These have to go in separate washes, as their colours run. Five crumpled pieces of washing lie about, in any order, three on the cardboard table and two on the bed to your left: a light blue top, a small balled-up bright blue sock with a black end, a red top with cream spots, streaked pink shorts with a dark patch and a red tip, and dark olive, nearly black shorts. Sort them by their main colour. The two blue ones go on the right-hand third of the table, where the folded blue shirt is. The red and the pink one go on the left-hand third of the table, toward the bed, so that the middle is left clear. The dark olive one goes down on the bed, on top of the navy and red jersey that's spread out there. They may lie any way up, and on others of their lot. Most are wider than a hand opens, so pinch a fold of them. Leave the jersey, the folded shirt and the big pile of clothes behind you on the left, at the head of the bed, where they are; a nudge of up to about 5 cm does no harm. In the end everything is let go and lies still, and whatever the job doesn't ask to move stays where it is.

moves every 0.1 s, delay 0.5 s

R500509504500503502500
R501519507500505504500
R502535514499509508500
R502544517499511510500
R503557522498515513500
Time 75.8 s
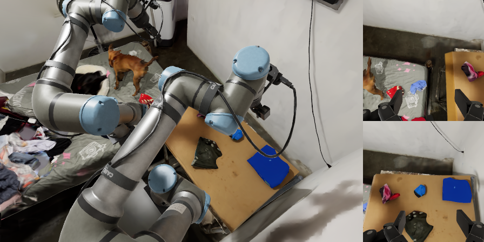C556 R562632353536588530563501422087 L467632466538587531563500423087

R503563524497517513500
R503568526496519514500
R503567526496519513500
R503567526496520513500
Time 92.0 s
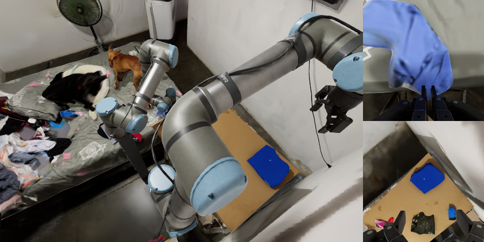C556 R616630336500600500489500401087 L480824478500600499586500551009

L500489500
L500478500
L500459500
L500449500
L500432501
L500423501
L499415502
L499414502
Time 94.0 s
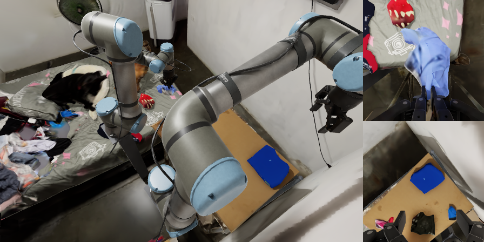C556 R616630336500600500489500401087 L478727481500600499588500548009

L524433463
L533447449501503500490
L542471435
L544484431
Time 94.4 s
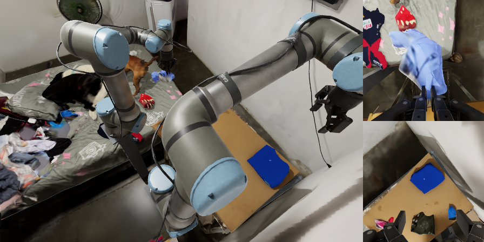C556 R616630336500600500489500401087 L477695482500600499588500547009

L546497427500501500490
L546501426
L546502427499502500490
L547502427
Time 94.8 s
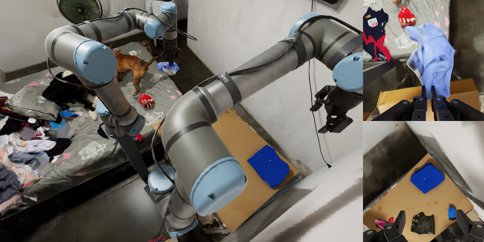C556 R616630336500600500489500401087 L487674465500600500590500544009

L547501428500502500490
L547502427
L547502428500502500490
L547502427
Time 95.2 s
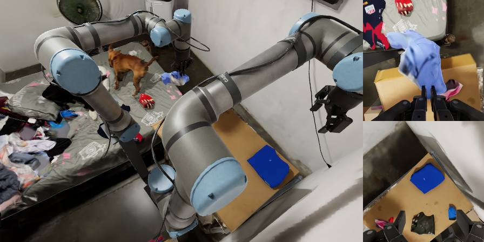C556 R616630336500600500489500401087 L504674438500600500590500543009

L547502427
L547503427500501500490
L547502427
L547502427500502500490
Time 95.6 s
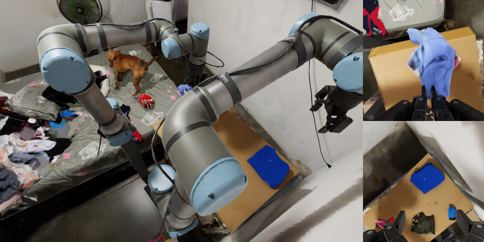C556 R616630336500600500489500401087 L521674411500600500591500541009

L546502426
L546504426500502500490
L546504426
L546504427500502501490
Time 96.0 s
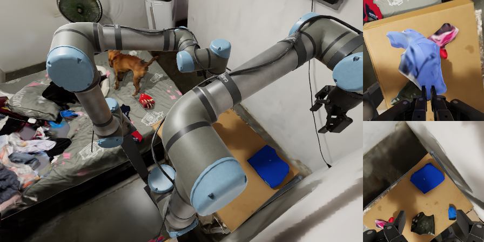C556 R616630336500600500489500401087 L538675384500600500592500540009

L546503427
L546503426500502501490
L546504426
L546505426500502500490
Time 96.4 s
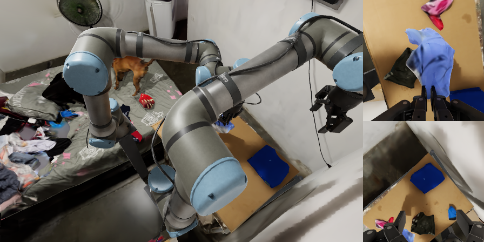C556 R616630336500600500489500401087 L555675357501600500593500538009

L543514433
L540524439500502500490
L531538454
L526546463
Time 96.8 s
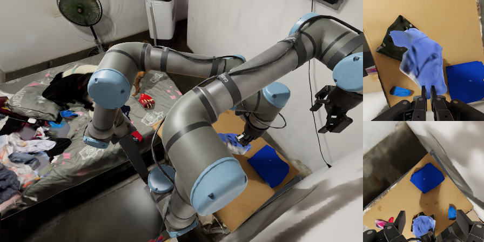C556 R616630336500600500489500401087 L571675330500600500593500536009

L517554477
L515557482
L510559489
L510560490
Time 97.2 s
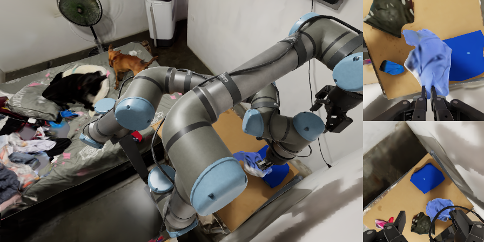C556 R616630336500600500489500401087 L586682308500600500594500534009

L508551492
L506543493
L503531495
L502526497
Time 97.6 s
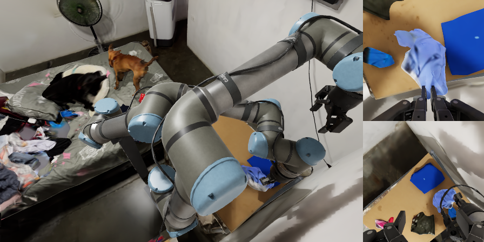C556 R616630336500600500489500401087 L592702301500600500594500534009

L501521497
L501521498
L500513498500500500530
L500507499500500500531
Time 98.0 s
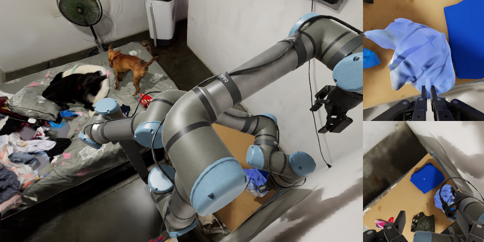C556 R616630336500600500489500401087 L595717299500600500594500534009

L500502499501500500531
L500501499501500500518
L500501499500500500505
L499503499
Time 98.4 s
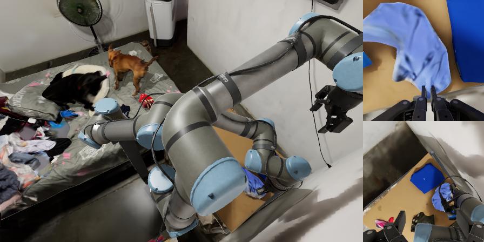C556 R616630336500600500489500401087 L595723298500600500594500534009

L499503499
hold
hold
hold
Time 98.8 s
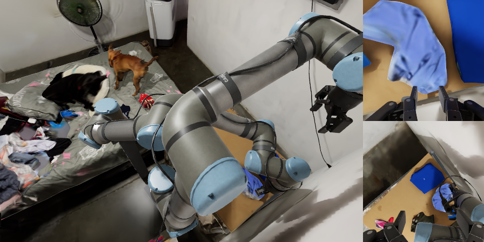C556 R616630336500600500489500401087 L595723298500600500594499534040

L500490500
L500480500
L496464503
L492456505
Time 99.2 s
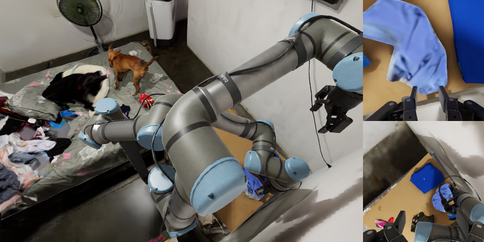C556 R616630336500600500489500401087 L595724298500600500594500534040

L477459514500509500500
L464469522500518500500
L450483531500525500500
L444491534500525500500
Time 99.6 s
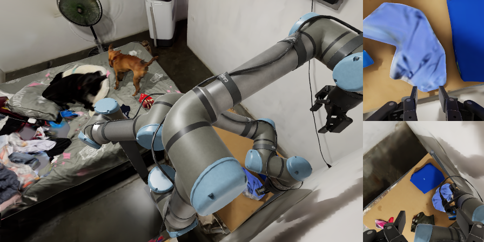C556 R616630336500600500489500401087 L595718298500600500594500534040

L440499536500525500500
L441498536500526499500
L441499536500526500495
L440499536500526500495
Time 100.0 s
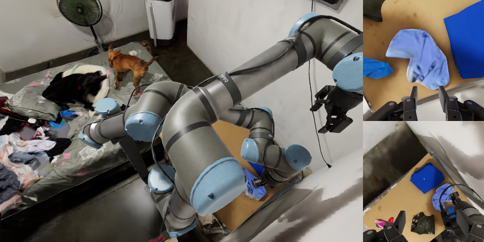C556 R616630336500600500489500401087 L583706305500600500599500517040

L441499535500525500494
L444499534500524499500
L452499529500521500500
L459499525500518500500
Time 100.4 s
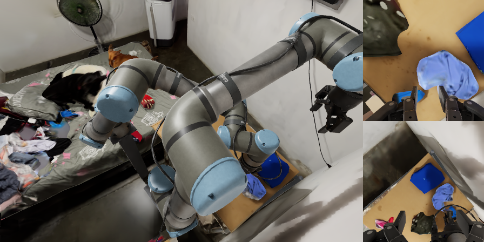C556 R616630336500600500489500401087 L561706318500600500599500484039

L471499517500512500500
L479499513500509499500
L490499506500504500500
L496500503
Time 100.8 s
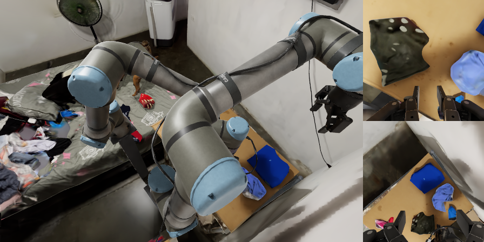C556 R616630336500600500489500401087 L540706331500600500589500454034

hold
hold
hold
L498508508500499500500
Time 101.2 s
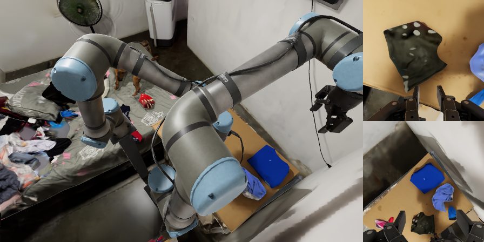C556 R616630336500600500489500401087 L532706336500600500582500443034

L497515516500498500500
L494526525500496500500
L494531527500495500500
L495534521500496500500
L497533513
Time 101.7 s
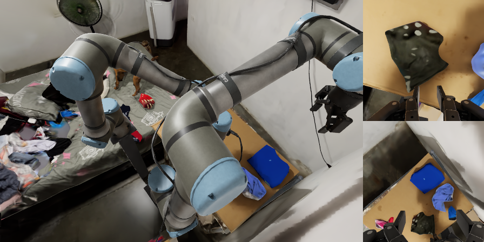C556 R616630336500600500489500401087 L532706336500600500582500443034

L499526505
L499519502
L499514500
L499513500
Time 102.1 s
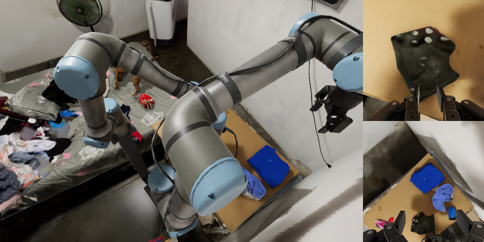C556 R616630336500600500489500401087 L530717346500600500586500448034

L499509500
L499505500
L499501500500500500466
L499501500500500500466
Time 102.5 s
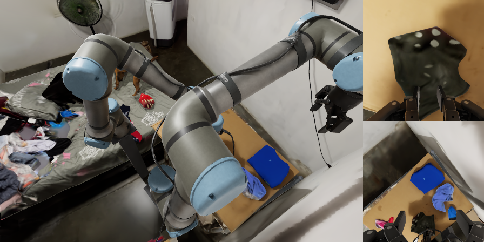C556 R616630336500600500489500401087 L529725347500600500586500448034

L500501500500500500467
L499501500500500500485
L500501500500500500490
L500500500500500500490
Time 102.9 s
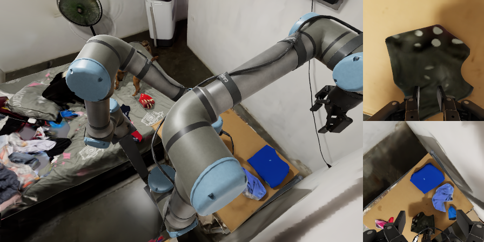C556 R616630336500600500489500401087 L529727347500600500586500448033

L500500500500500500490
hold
hold
hold
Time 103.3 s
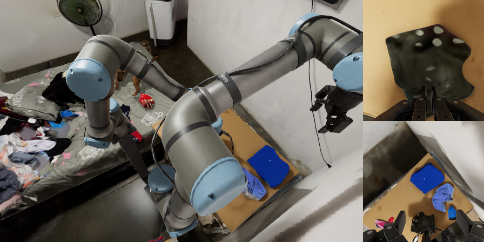C556 R616630336500600500489500401087 L529727347500600500586500448009

hold
hold
hold
hold
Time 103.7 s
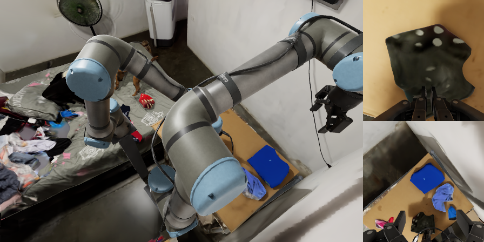C556 R616630336500600500489500401087 L529727347500600500586500448009

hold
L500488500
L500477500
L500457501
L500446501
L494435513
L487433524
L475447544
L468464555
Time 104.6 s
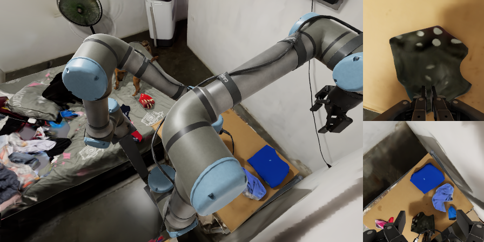C556 R616630336500600500489500401087 L529720347499600500586501448009

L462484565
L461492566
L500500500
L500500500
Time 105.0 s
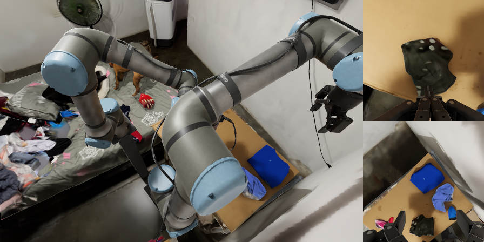C556 R616630336500600500489500401087 L525697354500600500586500448000

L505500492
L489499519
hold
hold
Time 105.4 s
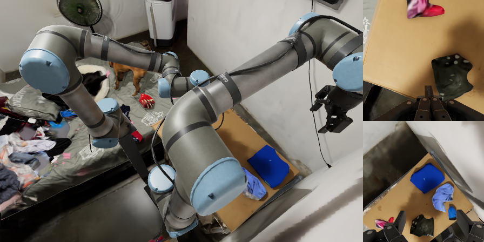C556 R616630336500600500489500401087 L513694375500600500586500449000

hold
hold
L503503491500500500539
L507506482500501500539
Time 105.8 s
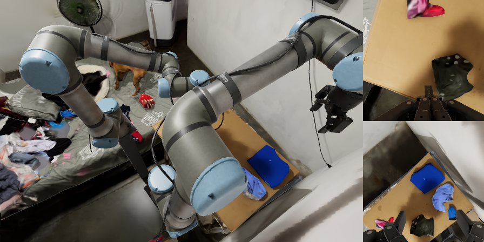C556 R616630336500600500489500401087 L514694373500600500586500448000

L512510467500501500536
L515513459500502500523
L519517448500502500507
L521519443
L519518447500502500500
L516515454
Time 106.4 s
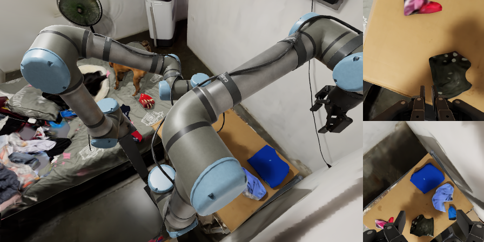C556 R616630336500600500489500401087 L516696367500600500585500448028

L512510468
L509508476
L505504489
L502501495
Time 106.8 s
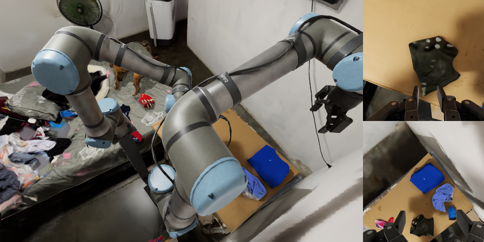C556 R616630336500600500489500401087 L523703347500600500584500446035

hold
hold
hold
L499507508
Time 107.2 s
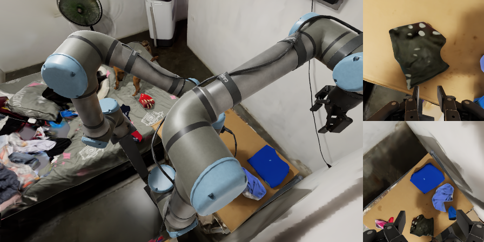C556 R616630336500600500489500401087 L526706338500600500584501445035

L497515516
L495527526
L495533528
L496536523
L497535514
L498527506
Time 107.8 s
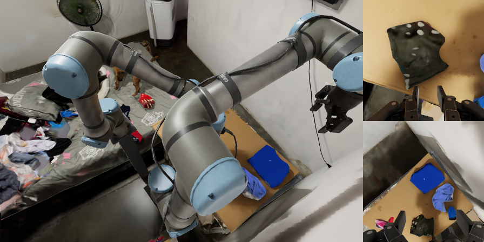C556 R616630336500600500489500401087 L526708340500600500584500445035

L499521503
L500515501
L500514501
L499509501
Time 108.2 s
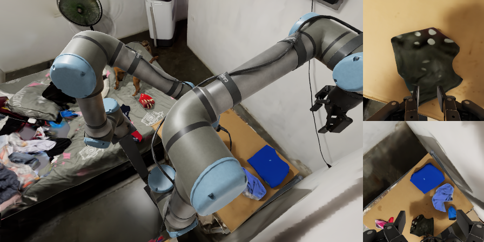C556 R616630336500600500489500401087 L525720348500600500584500445035

L499505501
L499501501500500500465
L500501501500500500465
L500501501500500500466
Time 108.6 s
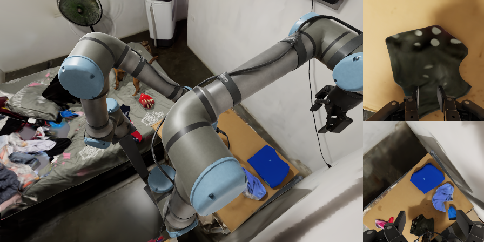C556 R616630336500600500489500401087 L525727349500600500584500445035

L499501500500500500483
L499501500500500500490
L499501500500500500490
L500500500500500500490
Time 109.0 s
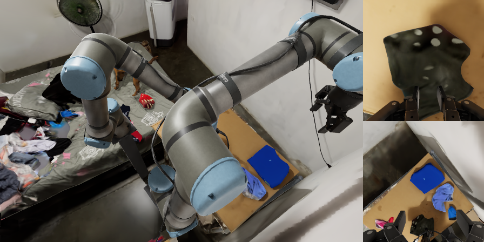C556 R616630336500600500489500401087 L525727349500600500584500445025

hold
hold
hold
hold
